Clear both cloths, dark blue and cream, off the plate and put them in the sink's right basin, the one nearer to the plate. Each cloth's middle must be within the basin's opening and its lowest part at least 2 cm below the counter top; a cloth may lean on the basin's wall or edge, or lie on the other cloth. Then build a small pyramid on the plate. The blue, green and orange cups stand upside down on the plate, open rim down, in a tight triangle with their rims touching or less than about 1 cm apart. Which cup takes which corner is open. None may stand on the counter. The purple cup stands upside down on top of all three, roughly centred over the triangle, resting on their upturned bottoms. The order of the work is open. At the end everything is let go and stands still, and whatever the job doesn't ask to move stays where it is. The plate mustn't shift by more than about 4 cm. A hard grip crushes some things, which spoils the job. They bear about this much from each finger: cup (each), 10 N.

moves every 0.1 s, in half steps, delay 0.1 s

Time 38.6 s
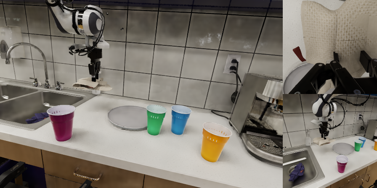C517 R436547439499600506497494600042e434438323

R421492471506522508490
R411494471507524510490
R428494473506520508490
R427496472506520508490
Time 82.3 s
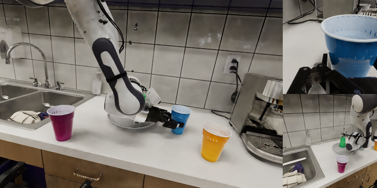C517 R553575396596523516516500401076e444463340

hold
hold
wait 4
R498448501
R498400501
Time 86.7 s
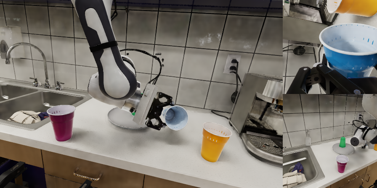C517 R540563378593534515472590468076e444439324

R500498500641552520500
R500500500643550522500
R502500499641550520500
R503500498641550520500
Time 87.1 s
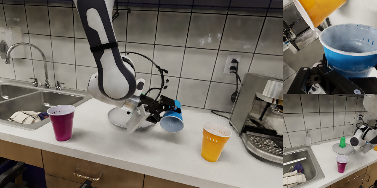C517 R540562379593534515463577552076e447438322

R500500497641552520500
R500500497641550520500
R496518498599536514500e536506495
R495534496559520506500e538518507
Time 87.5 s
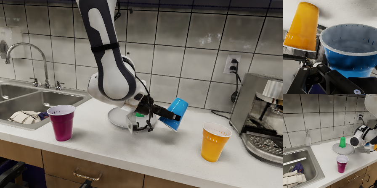C517 R540562378593534515477519596076e449438321

R494548495527510503500
R495554496513506501500
R494552499506504498500
R494550502
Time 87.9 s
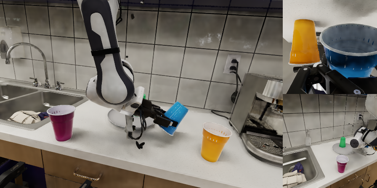C517 R539566377593534515483501599076e453438321

R494546505e531532522
R496542505e535530517
R499536506
R498532504
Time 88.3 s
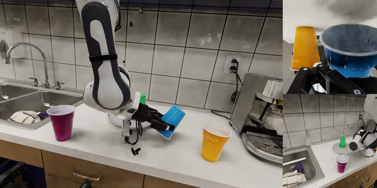C517 R537570377593533516483501599076e454440323

R494530505
R489530506e527522510
R492528503e530520507
R498526501
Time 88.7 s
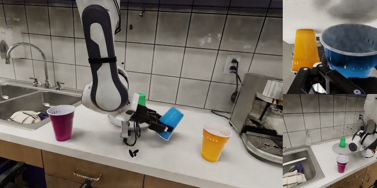C517 R535571377593533516483500599076e456441323

R502522499
R503520500
R501520502
R501520502
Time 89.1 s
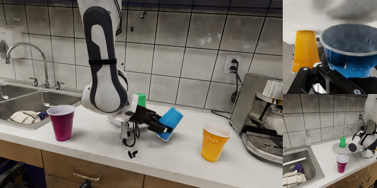C517 R535572377593533515484500599076e458442323

R501518502
R502514503
R504508505
R505504506
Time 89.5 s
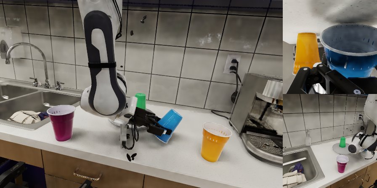C517 R535574377593532515484501599076e459443324

R502502503
hold
hold
hold
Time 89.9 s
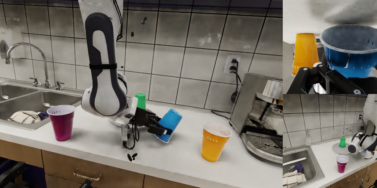C517 R535574377594532515484500599077e459444324

R493506498499500508510
R488510497498500514510
R485512496497500520508
R483508497495500521500
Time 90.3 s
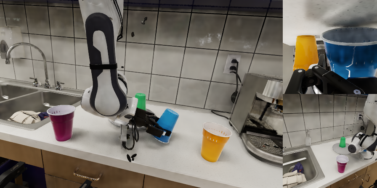C517 R535576377593535515484500599087e460444324

R482504496495500521500e522474466
R480498497494500522500e523472461
R484494495494500519500
R491488494494498512500
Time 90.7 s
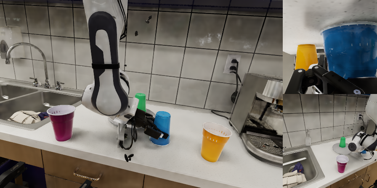C517 R533579377589543515485498599087e463443322

R492486493495498506500
R489486496495498506500
R488488494496498505500
R491488494495498504500
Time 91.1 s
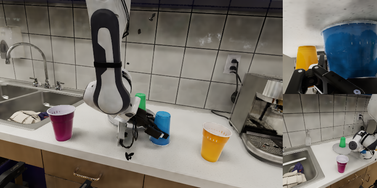C517 R533579378588545514485498599087e464442320

R492486493
R494490489
R494494489
R497498490
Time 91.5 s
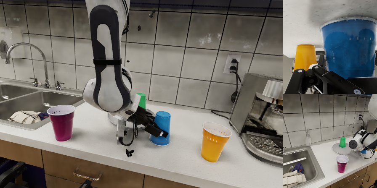C517 R532578378587546515483500599087e463441319

R498500494
hold
hold
hold
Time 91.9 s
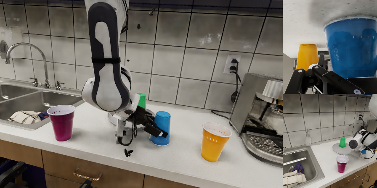C517 R531577376587547514484500599087e463440318

hold
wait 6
R500502503500500500490
R497502502500500500490
R497506502500500500492
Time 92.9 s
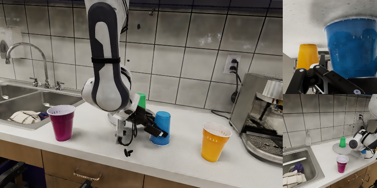C517 R531577376587547514484500599080e463440318

R497510502
R498514501e520510500
R500520500e526514501
R502524499
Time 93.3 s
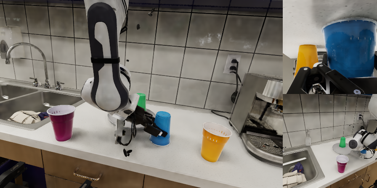C517 R531578377587547514484500599076e463440319

R508526497
R508522501
R508524501
R508524501e530520503
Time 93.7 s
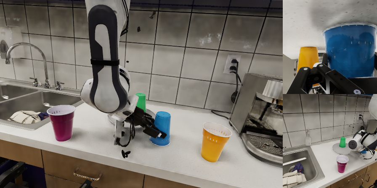C517 R530579376587547514485500599076e465441318

R508524501e530520503
R508524501
R507522502
R507498502
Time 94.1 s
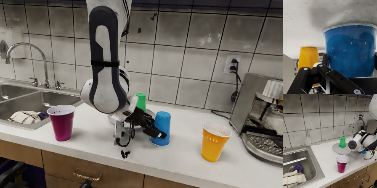C517 R530579376587547513485500599076e466441318

R507474502
R504444502
R504414502
R501418502
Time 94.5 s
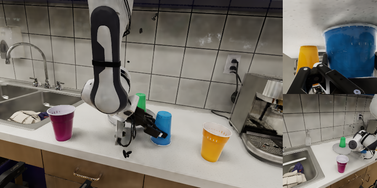C517 R531579376587547513485501599076e467441317

R495434496
R491456487
R488472484
R488480484
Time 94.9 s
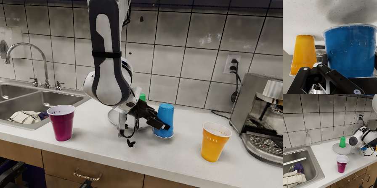C517 R532571378588546515483500599076e465437314

R489480486
R490480490
R495482494
R498488497
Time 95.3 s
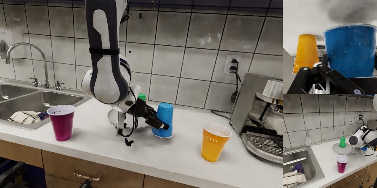C517 R531569377587547514484500599076e464435312

R499496498
hold
R501506502
R501506502
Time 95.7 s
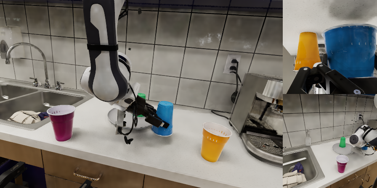C517 R531568376587547514484500599076e463434311

R502506503
R502506503
R502506503
R502506503
R502506503
R502506503
R502504503
R502502503
R504500505
R479492523500494500500
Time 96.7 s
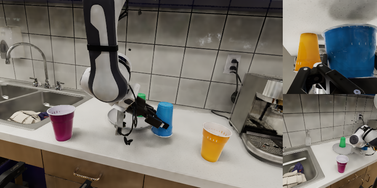C517 R531568376587547514484500599076e463434311

R455484540500488500500
R443480547500486500500
R432482553500486500500
R427486556500488497500
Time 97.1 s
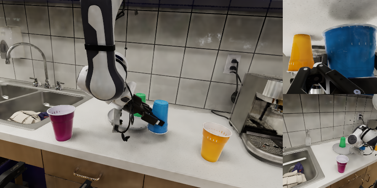C517 R525568381586548518479500598076e462434312

R428488553500490497500
R430496557499492496500
R434504559499492496500
R438512558498492494500
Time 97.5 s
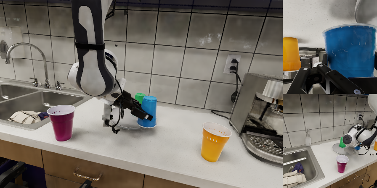C517 R514567390584549524474499596076e459434314

R445522560498492494500
R452526560498494494500e504538542
R460528557498494494500e508540541
R474522542
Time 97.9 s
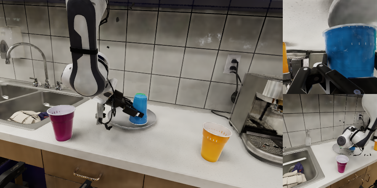C517 R505570399583548528469499595076e458438318

R483522535
R493518530
R495512526
R495512524
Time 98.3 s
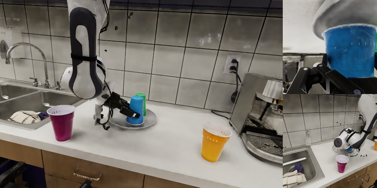C517 R502574404582549529467499595076e459442322

R495510521
R496510518
R497510517
R500508517e509520513
